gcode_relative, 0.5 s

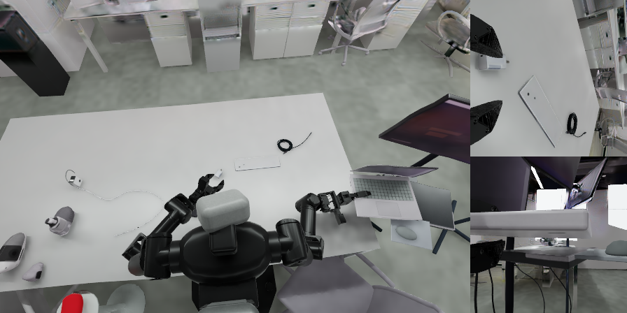R 257 -771 186, 6 -100 3, 0 -3 -100, 13. L 470 31 106, 71 -53 -47, -62 -78 -4, 62. Camera -107 -37 1415, 48 -3 -88, -9 -100 -2

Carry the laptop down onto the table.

T1 G91 G1 X1.8 Y25.3 Z-0.4 A0.4 B-0.2 C3.5 S0.0
T2 G91 G1 X-8.9 Y-11.3 Z-1.3 A0.5 B-0.9 C-1.2 S62.4
